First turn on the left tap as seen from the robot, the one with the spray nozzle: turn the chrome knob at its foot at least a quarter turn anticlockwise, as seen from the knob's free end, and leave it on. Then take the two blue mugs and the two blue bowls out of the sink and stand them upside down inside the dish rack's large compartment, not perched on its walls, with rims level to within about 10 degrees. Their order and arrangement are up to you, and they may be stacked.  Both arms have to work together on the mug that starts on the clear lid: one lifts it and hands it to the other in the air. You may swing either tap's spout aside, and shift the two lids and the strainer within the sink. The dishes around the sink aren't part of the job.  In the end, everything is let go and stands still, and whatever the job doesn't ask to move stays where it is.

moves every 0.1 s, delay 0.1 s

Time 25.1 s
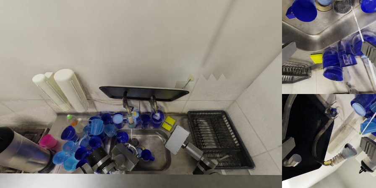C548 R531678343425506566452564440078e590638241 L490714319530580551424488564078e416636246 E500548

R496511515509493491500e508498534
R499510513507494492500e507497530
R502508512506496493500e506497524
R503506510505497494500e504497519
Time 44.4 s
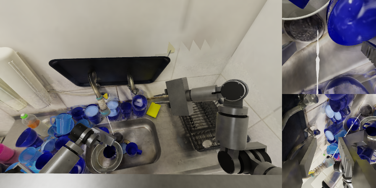C549 R515615342430561537521568429026e578620277 L441705339497589546411477539078e403633254 E500548

hold
L500499500500500500460
L501499500500500500460
L500500500500500500472
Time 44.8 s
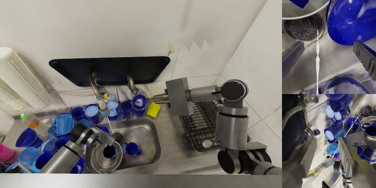C549 R515615342430561537521568429026e578620277 L441705339497588547411477539050e403633254 E500548

L500500500500500500488
L500499500500500500495
hold
hold
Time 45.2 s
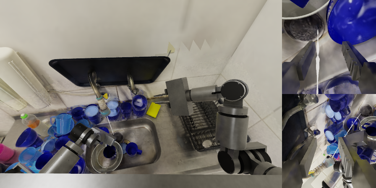C549 R515615342430561537521568429026e578620277 L441705339498588547411477539032e403633254 E500548

hold
L499505501
L497510502500500501500
L497511501
L497511501501500501500
L497511502
